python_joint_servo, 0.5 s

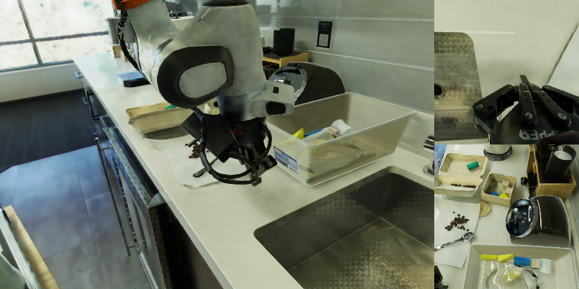R joints -24 16 8 -147 5 175 -7, 479 -127 36, 20 0 -98, 26 96 6, 0. Camera 79 -440 377, 61 65 -45, 70 -71 -6
arm.servo_j([-0.418, 0.286, 0.146, -2.560, 0.096, 3.052, -0.118])
arm.gripper.move(0.000)

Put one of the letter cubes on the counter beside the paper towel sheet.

arm.servo_j([-0.394, 0.120, 0.177, -2.576, 0.083, 2.912, -0.110])
arm.gripper.move(0.040)
